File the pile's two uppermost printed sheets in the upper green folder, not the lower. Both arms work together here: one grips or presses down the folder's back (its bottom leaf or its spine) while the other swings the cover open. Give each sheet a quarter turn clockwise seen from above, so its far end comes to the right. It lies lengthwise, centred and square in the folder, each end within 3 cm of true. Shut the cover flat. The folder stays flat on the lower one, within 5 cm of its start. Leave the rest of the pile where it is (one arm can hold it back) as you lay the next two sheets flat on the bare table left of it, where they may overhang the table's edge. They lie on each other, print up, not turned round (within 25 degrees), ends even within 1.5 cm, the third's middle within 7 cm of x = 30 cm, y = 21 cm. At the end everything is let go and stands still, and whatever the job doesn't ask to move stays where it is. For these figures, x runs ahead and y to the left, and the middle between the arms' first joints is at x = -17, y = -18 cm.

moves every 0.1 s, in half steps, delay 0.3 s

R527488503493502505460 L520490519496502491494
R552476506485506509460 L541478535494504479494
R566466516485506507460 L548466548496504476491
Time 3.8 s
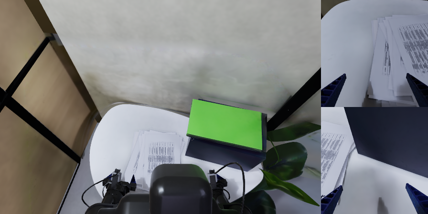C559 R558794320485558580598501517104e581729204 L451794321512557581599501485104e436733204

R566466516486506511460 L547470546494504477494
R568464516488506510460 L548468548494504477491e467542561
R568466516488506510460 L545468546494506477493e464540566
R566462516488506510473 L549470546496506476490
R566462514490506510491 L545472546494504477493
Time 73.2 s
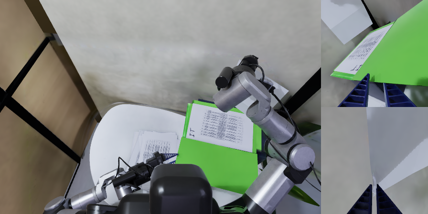C559 R587663396547550573462586466009e600660306 L522747330591508541531552420024e401738267

R569500479497516517492
R569500477497518517492
R569504477497518517492
R569504477499516518492
R569504477499516518492
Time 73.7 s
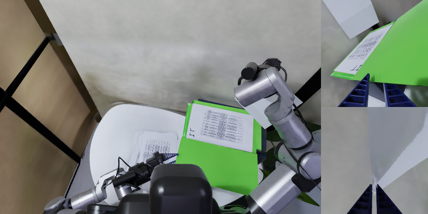C559 R605664391549559564445578470009e605659300 L522747330591508541531552420024e401738267

R567502479499516518492
R561508480500518520492
R557512481499520525492
R515524493497518529492
R474530505496516533492e482490512
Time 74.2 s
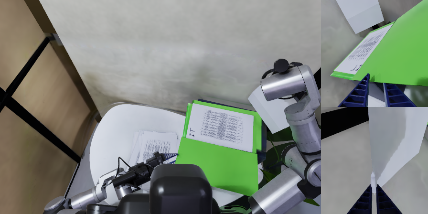C559 R622665385548568556429567479009e608658297 L522747330591508541531552420024e401738267

R446530514497508529492e477490519
R448526516499508525492
R442534515497508525492
R444536515495510525492
R443538511494510523492
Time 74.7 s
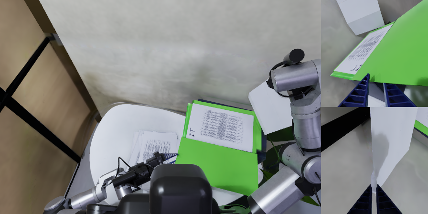C559 R616673386535580549412546487009e605658300 L522747330591508541531552420024e401738267

R445542508494512523492
R449544508492512522492
R448546506492514522492
R449548501492518522492e489502508
R451550499490518522492e491500506
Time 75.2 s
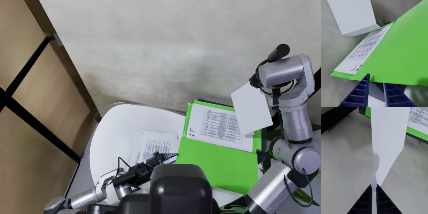C559 R601683389521589541403525495009e601659305 L522747330591508541531552420024e401738267

R456546502491516518492
R452546505493516518492
R451550507493516516492
R447546508492514512492
R447544510491510508492
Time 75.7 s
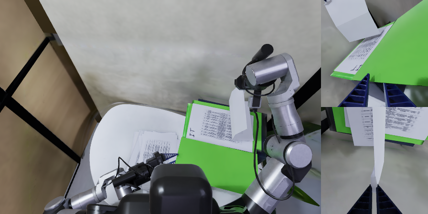C559 R588696390509594532401506510009e597661309 L522747330591508541531552420024e401738267

R448542514493508505492e467500519
R448542516493508503492e463500519
R452538517494508501492
R450540518496506503492
R452544517496504503492
